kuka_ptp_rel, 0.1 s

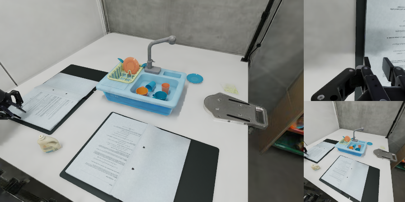R joints 63 45 -15 -129 32 182 111, 425 339 50, 25 1 -97, 97 4 25, 28. Camera 223 -369 559, 67 29 -69, 39 -92 0

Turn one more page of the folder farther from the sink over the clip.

PTP_REL {A1 -0.37, A2 0.51, A3 0.42, A4 0.23, A5 0.01, A6 0.39, A7 0.00}
GRIP(28.4)
